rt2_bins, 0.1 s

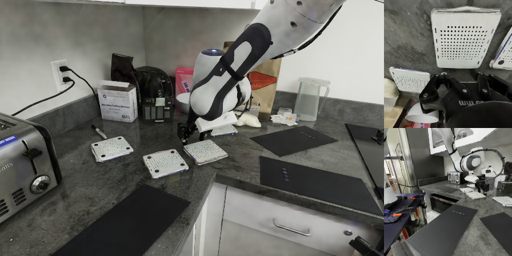R 717 106 18, 25 4 -97, -19 98 -1, 66. Camera 42 357 447, 84 -30 -46, -33 -95 3

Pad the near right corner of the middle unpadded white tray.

0 129 128 138 128 128 128 64
